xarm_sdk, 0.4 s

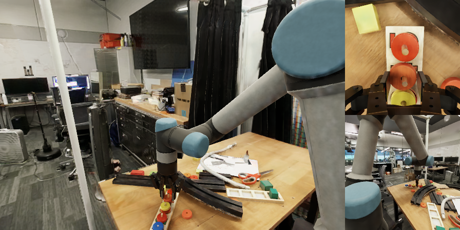R 495 172 50, 0 0 -100, -83 -56 0, 33. Camera 31 547 524, 73 -64 -25, -66 -75 -2
arm.set_servo_cartesian([495.0, 171.8, 49.8, -180.0, 0.1, -56.2])
arm.set_gripper_position(333)

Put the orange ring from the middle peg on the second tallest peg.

arm.set_servo_cartesian([493.7, 171.6, 41.5, -180.1, 0.1, -56.2])
arm.set_gripper_position(0)
